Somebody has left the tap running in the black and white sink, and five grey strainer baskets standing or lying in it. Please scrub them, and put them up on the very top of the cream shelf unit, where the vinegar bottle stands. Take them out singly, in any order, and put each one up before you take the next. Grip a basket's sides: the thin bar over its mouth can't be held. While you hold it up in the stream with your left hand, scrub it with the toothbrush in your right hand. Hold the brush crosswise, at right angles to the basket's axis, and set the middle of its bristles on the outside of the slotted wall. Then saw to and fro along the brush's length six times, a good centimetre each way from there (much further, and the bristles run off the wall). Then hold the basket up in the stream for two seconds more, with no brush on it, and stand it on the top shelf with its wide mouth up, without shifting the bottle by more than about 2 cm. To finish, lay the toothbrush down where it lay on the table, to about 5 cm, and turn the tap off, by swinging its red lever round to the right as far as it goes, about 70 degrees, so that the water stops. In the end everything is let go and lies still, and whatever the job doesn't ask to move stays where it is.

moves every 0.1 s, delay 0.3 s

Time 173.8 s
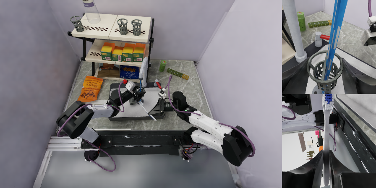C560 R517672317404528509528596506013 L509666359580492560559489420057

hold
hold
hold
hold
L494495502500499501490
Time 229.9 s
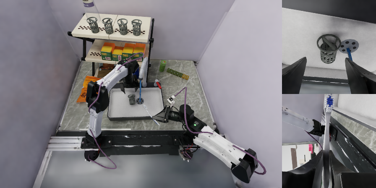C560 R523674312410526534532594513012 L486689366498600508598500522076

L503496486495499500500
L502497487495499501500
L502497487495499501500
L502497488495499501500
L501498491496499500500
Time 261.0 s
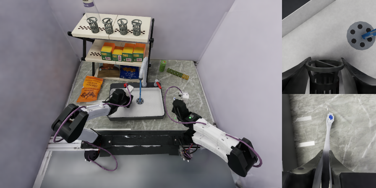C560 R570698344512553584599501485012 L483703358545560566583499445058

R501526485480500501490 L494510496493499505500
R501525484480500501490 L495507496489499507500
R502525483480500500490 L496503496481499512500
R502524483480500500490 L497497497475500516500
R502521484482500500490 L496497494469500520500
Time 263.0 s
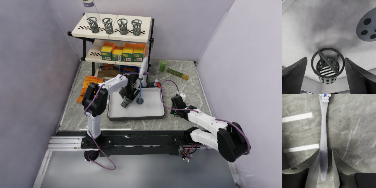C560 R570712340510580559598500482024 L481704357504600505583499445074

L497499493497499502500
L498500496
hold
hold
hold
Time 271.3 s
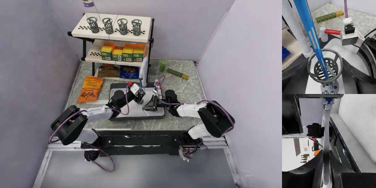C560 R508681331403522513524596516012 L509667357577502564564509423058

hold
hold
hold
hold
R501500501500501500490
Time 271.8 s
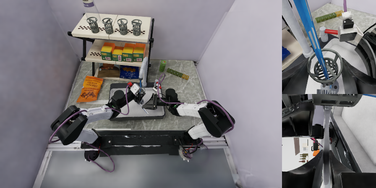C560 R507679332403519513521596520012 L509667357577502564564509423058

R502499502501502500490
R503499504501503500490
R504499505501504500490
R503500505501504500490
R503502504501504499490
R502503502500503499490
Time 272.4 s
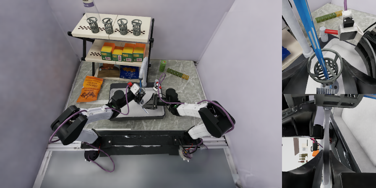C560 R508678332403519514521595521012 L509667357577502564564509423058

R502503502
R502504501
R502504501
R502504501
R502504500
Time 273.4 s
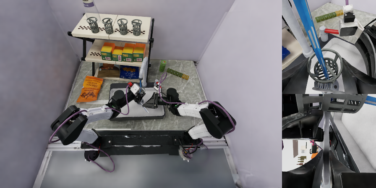C560 R508678334403518517521595522012 L509667357577502564564509423058

hold
hold
R501501500
hold
hold
R502501500
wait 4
R497500507
R493500513
R493500512
R494499511
R500498501
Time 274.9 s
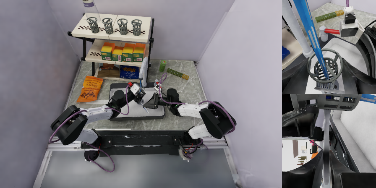C560 R509678334403519517522595521012 L509667357577502564564509423058

R505497494
R508497488
R510498485
R505498492
R500498500
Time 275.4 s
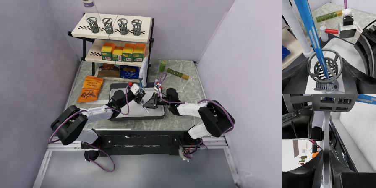C560 R509679334403520516523595520012 L509667357577502564564509424058

R493499510
R488498517
R485497521
R484494523
R490493515 L501499498
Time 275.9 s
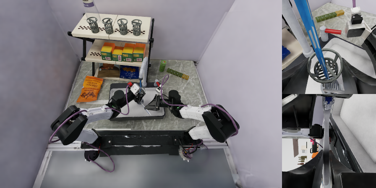C560 R511679331403520516523595520012 L509667357576502564564509424058

R495494506503501501490 L501499498
R502494496503501501490 L501499498
R507495489503501501490 L501499499
R508496486503501501490
R507497488503501501490
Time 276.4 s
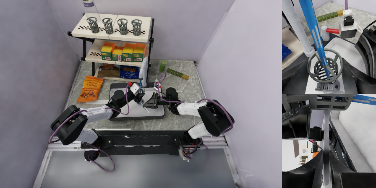C560 R509680335403520515523595519012 L508668358576503565565509424058

R500498499
R495499507
R489498515
R485497522
R484493522
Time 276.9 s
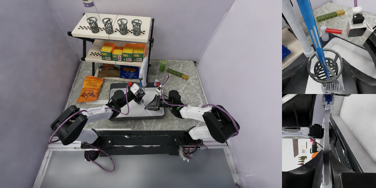C560 R512679331403520517523595520012 L508668357576503565564509424058

R486491520503500502490
R494492508503500502490
R499493500503500502490
R504493492503501502490
R509494485503501502490
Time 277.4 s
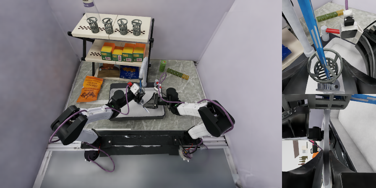C560 R509680335404521516524595518012 L508668358576503565564509424058

R507495487503501502490
R503495493503500502490
R495496506
R491497513
R487496519
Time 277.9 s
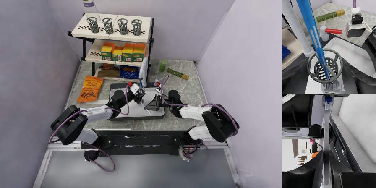C560 R512679331403520517523595520012 L508668357576503564564509424058

R483492524
R486489519503500502490
R490489513504500502490
R498492501504501502490
R503493494504501502490
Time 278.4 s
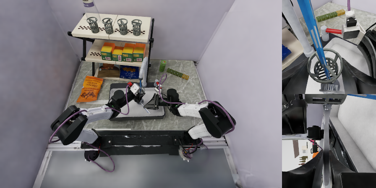C560 R510681334404521516524595518012 L508668358576503565564509424058

R506494488503500502490
R508494485503500502490
R503495493503500502490
R499496500
R492497510
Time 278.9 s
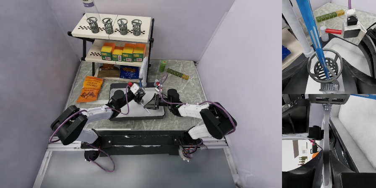C560 R511680332404520517524595519012 L508667357577503564564509424058

R487496517
R485495521
R483491523503500502490
R489490514504500502490
R495491506504500502490
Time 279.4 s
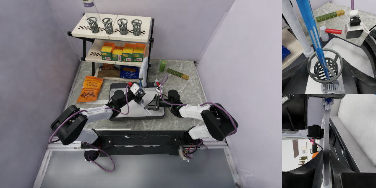C560 R511681332404521517524595518012 L508667357576503564564509424058

R501492496504501502490
R506493488504500502490
R508494486504500502490
R507495488503500502490
R499496499
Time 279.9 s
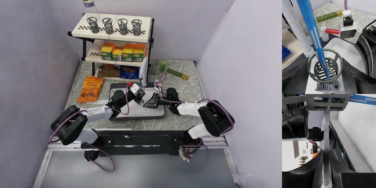C560 R510680334404521516524595518012 L508667357576502564564509424058

R494497506
R488496514
R484495521
R484491522503500502490
R486490519504500502490
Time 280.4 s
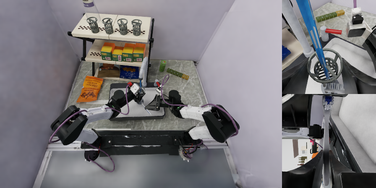C560 R512680331404520517524595519012 L508667357576502564564509424058

R493491508504501502490
R498492500504501502490
R503492492504501502490
R507493485504501502490
R506494487503500502490
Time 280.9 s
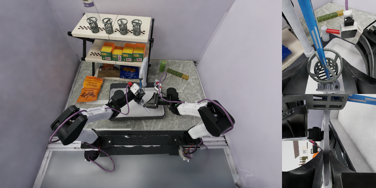C560 R510680335404521516524595518012 L508667358576502565564509424058

R502495493503500502490
R495497505
R490498512
R487498509501498501490
R483494506502497501490
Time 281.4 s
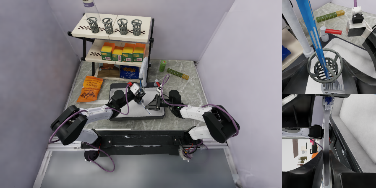C560 R512679331404519518523595520012 L508667357577502564564509424058

R482490501503495502490
R482490498503495502490
R484493498503495502490
R488495498502496502490
R490494500502497502490
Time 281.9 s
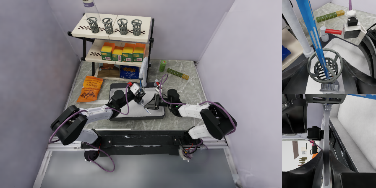C560 R510680333404521517524595519012 L508667357577502564564509424058

R491492501503498502490
R491491501503498502490
R491491501503498502490
R492493501503498502490
R495496501
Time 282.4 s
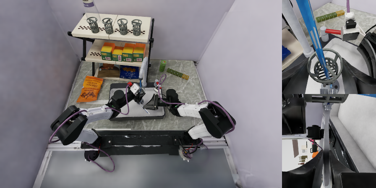C560 R509681332404522515524595518012 L508667357577502564564509424058

R498499501
R499498501
R499497501
R499498500
hold
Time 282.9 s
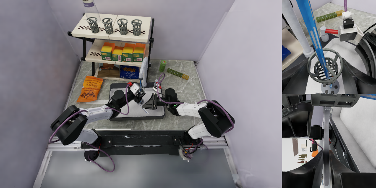C560 R507679333403520514523595520012 L508667357577502564564509424058

hold
hold
hold
R505501494
R509501487
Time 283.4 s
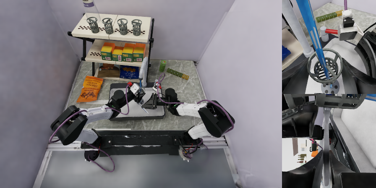C560 R507679333403519514522595522012 L508667357577502564564509424058

R518502474
R526504463
R531506463499502495490
R533509469498504491490
R534513480497507485490
R536520486496509481490 L500502500
R539522493497511477490 L500503500
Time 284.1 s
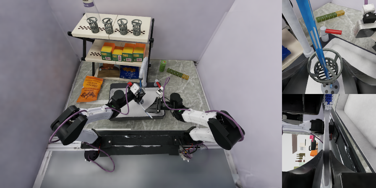C560 R513676324403517515521594526012 L508667357577502564564509424058

R542525498496514472490 L500503500
R548525500496516467490 L500503499
R555526498496518463490 L500503500
R562530497495520460490 L500502500
R566533496495522458490 L500502500
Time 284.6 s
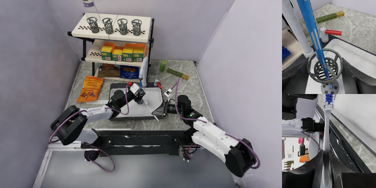C560 R524674320409532528539588528012 L509667357577502564564509424058

R569535499495523457490
R570537502496523456490
R569538510497523456490
R568539516499523457490
R562543527499522459490
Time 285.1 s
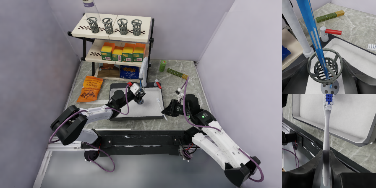C560 R542677323437561549575564517012 L508667357577502564564509424058

R557544534501521461490
R548541534501518466490
R541537534503516471490
R532527525504512479490 L494495502500499500490
R525518519505509484490 L487490505500497500490
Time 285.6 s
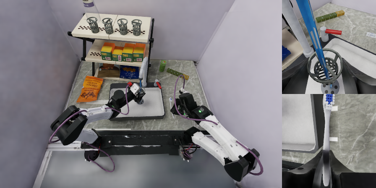C560 R560689331484580558597524495012 L508667357577502564564509424058

R520511510504507490490 L470474512500493499490
R516507505503505493490 L456456518502489498490
R514508499500504494490 L444441523503486497490
R514510495498504495490 L443435524503486497490
R513511494497504495490 L444441522501487498490
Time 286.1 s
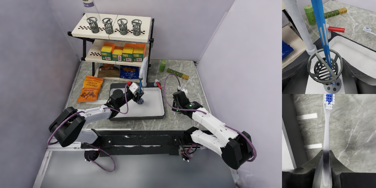C560 R567697340505579562599504486012 L504666359574504567567509426058

R513511493497503495490 L445449521498488499490
R511510494497503496490 L445454519497489499490
R508506495498502497490 L446453519497489498490
R505503497 L446450518497489497490
R502501497 L447447518498489496490
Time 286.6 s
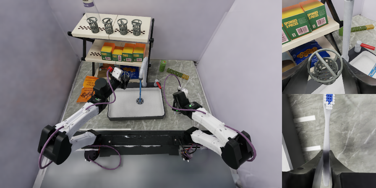C560 R569698341509578562599502484012 L480641371556496583583510445058

R501501497 L447446519498488496490
R501501498 L448450522498487496490
R501501498 L449455525496486495490
L449457526496485495490
L448454527497483494490
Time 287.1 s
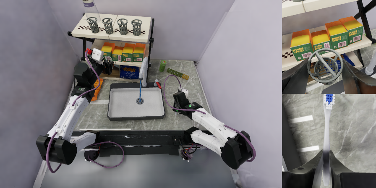C560 R570699340511578561599500483012 L455618381537492593593510464058

L446451527498481494490
L445451528498479494490
L443452529498478493490
L447460532498479493490
L450469534498480493490
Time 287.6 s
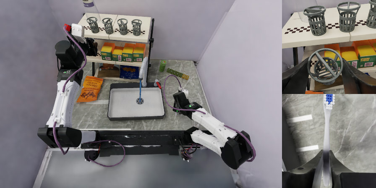C560 R570699340512579561598499483012 L435597393516490598599507485058

L462488537497485494490
L471502540496489495490
L480513539496494496490
L485514538497496496490
L488511532499497497490
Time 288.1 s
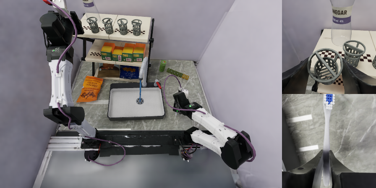C560 R571699340512579561598499483012 L418581408493488599600503508058

L491505526500498497490
L493500516501499497490
L494496509502499498490
L496498502502499498490
L496499499502499498490
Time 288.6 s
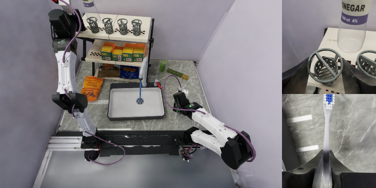C560 R571699340512579561598499483012 L414588424489493599599503511058

L496502498502499498490
L496502497502499498490
L497501494502499498490
L497503495
L497503495
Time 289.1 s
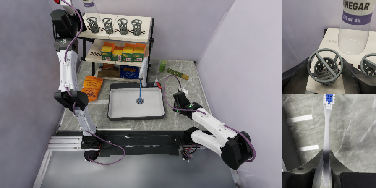C560 R570699340511579561599499483012 L413590426489492599599502511058

L496503496
L496504496499499497514
L496504496499499497500
L496504496499499497500
L497497494500499498491
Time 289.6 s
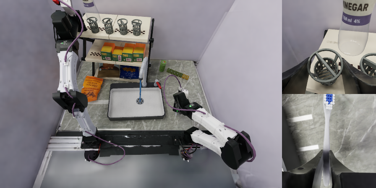C560 R570699340511579561599499483012 L414589426489490599599502511058

L497492492501499498490
L498490492502500499493
L500490493
L501490494
L501495497
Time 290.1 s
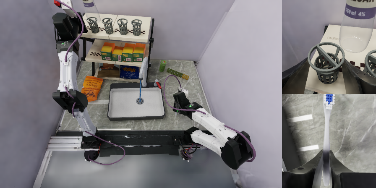C560 R570699340511579561599499483012 L413593427488493599599501512061

L501500501500500500508
L500504504499500500508
L500505505499500500507
L500505504
L500504504
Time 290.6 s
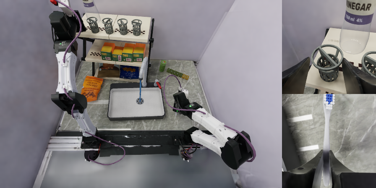C560 R570699340511579561599499483012 L412589424488491599599500513065

L500504504
L500504504
L500504504
L500504504
L501503503
L501501502
L501498500
L500497498
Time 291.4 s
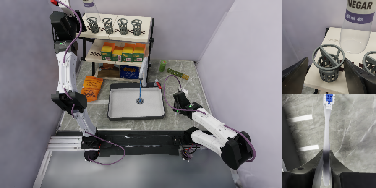C560 R570699340511579561599499483012 L412590425488492599599500513069

L500498499
hold
hold
R499507500504500500490 L502499487
R499514500507500499490 L503498476
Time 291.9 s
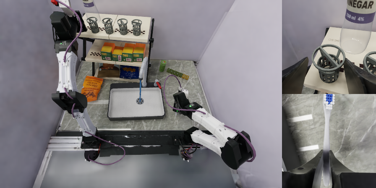C560 R570699340511579561599499483012 L412590425488492599599500513069

R499517501509500499490 L505497462
R498513505510501499490 L507483449504500501500
R497508510509502500490 L509472434507500501500
R497505511508502501490 L510469425509500501500
R497506510506502501490 L511475419508500501500
R497508507505502500490 L511482418507500501500
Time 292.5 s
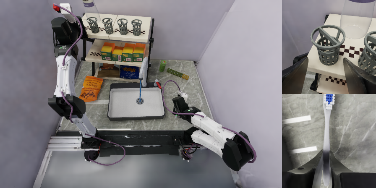C560 R571706337512577563599498484012 L413596417488499599599500512069

R498509506504502500490 L508488444505500501500
R498510506504502500490 L504495471503500500500
R498505506504501500506 L500502496
R498501506504501500500 L498514508
R498499504 L498514508
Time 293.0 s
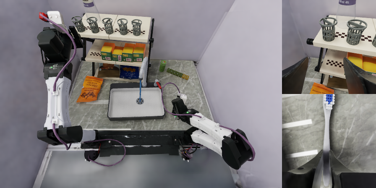C560 R571710338512575565599499483012 L417586387488490599599500512069

R498499503 L499511505
R499499503 L499508503
R499499503502501500514 L499505502
R499499502
hold
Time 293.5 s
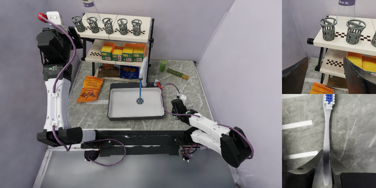C560 R571711339512574567599499483013 L417588387488491599599500512069

R500500500500501500491 L500497500
R501501500499501500490 L500497500
R501501499499500500493 L500497500
L500498500
hold
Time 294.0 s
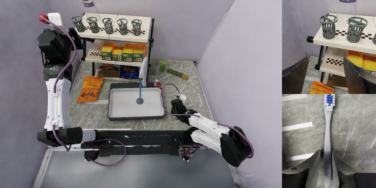C560 R571711340512572568598500482020 L417589388487493599599500513069

hold
R500499500500500500510
R499499500500500500510
R499499500500500500507
hold
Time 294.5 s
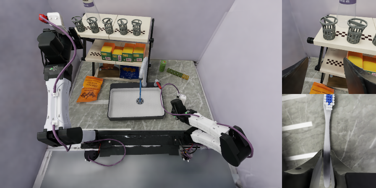C560 R571711340513573567598499482016 L417589388487492599599500513069

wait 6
R500495500
R500490500
R500473501
R499456502
R490445510501494498500
